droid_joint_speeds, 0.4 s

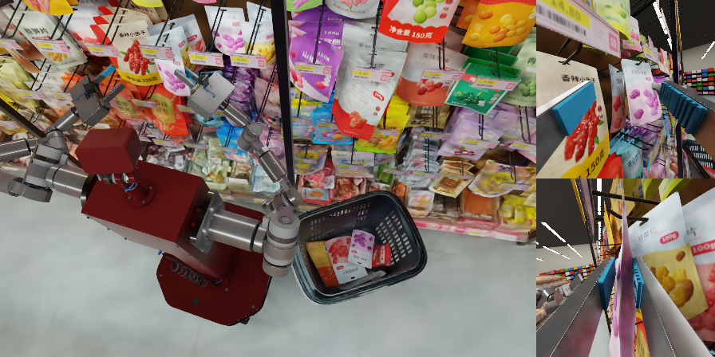R joints 140 -101 38 64 -28 21 -99, 421 114 1099, 27 88 39, 96 -19 -22, 18. L joints 75 10 -43 -124 -62 -41 3, 344 315 1100, 66 -66 37, -69 -72 -6, 74. Torso joints 28. Base. Head 19 26. Camera -217 -476 2044, 35 20 -92, 31 -95 -9

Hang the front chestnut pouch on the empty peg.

[-0.02, -0.10, 0.11, -0.15, -0.03, 0.11, -0.23, 0.96, 0.00, 0.00, 0.00, 0.00, 0.00, 0.00, 0.00, 0.00, 0.000, 0.000, 0.000, 0.000, 0.00, 0.00]
